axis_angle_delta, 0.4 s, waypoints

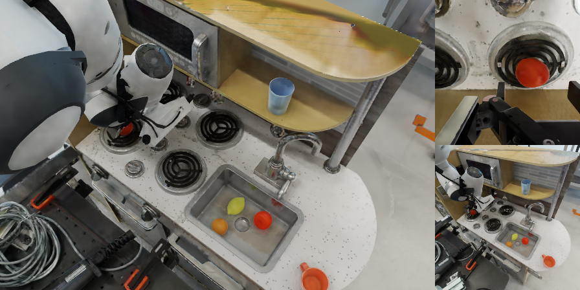R 556 204 85, -2 44 -90, -100 -6 0, 72. Camera 269 -331 849, 42 34 -84, 64 -77 0

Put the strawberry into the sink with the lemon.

position: -0.1 1.4 -2.7; rotation: -0.15 0.42 -0.89 0.4; gripper: 7.2
